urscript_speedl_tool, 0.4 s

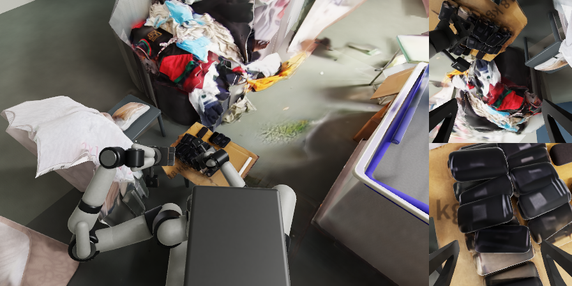R -46 1094 629, -37 82 44, 77 0 64, 89. L -193 816 484, 6 83 56, -100 3 6, 89. Camera 1186, 2 83 55, 100 -2 0

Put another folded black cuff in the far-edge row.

speedl(in_tool([-0.023, 0.001, 0.043, -0.03, 0.02, 0.04]), a=5) # right
rq_move(1) # right
speedl(in_tool([0.000, 0.000, 0.000, 0.00, 0.00, 0.00]), a=5) # left
rq_move(2) # left
